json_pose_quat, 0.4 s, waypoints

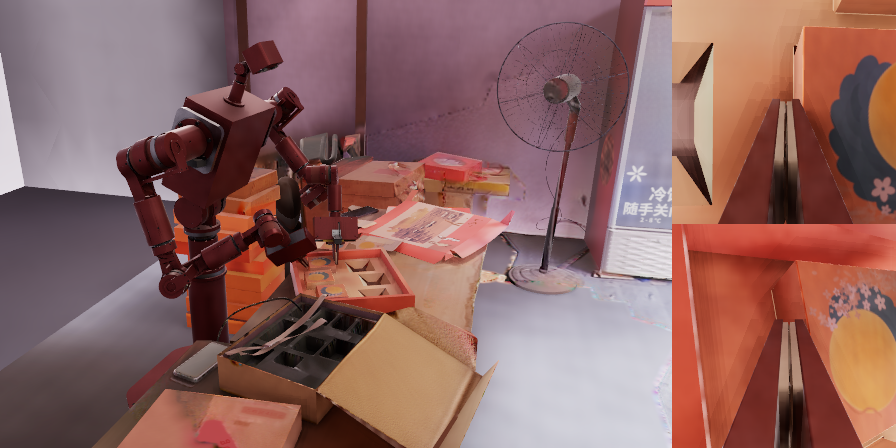R 270 -18 58, 16 66 -73, 86 27 44, 0. L 357 32 56, 16 -39 -91, -87 -49 6, 0. Camera 977 -1679 846, -32 88 -34, 94 34 0
{"right": {"position": [0.270, -0.018, 0.058], "rotation": [0.113, -0.491, -0.790, -0.348], "gripper": 0.000}, "left": {"position": [0.357, 0.032, 0.056], "rotation": [0.132, 0.847, -0.488, 0.168], "gripper": 0.000}}

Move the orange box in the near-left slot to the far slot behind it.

{"right": {"position": [0.277, -0.014, 0.092], "rotation": [0.108, -0.492, -0.788, -0.353]}, "left": {"position": [0.362, 0.033, 0.090], "rotation": [0.137, 0.845, -0.489, 0.169]}}
